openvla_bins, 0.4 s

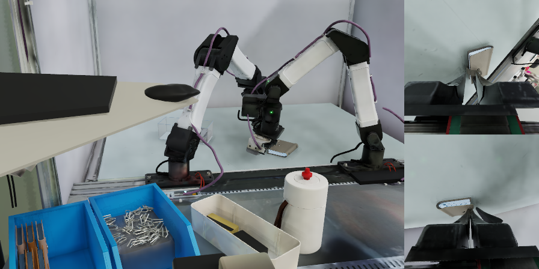R 242 35 1365, 2 77 64, -85 -32 41, 0. L 250 16 1406, 54 83 14, 69 -33 -64, 24. Camera 534, 0 -94 -35

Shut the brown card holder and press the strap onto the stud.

128 129 128 128 127 129 0 128 129 127 131 128 129 71
